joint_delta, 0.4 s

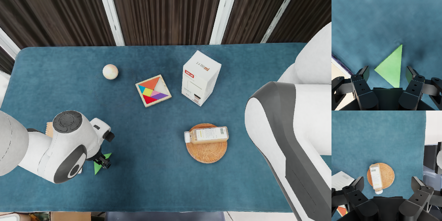R joints -1 -41 0 -154 -1 113 46, 330 -257 319, 0 -2 -100, -100 3 0, 85. L joints 19 7 -13 -168 29 170 -35, 293 254 18, -8 5 -100, -53 -85 0, 66. Camera 118 -16 871, 41 2 -91, 3 -100 -2

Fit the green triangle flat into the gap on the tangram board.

L500503501501500501500491
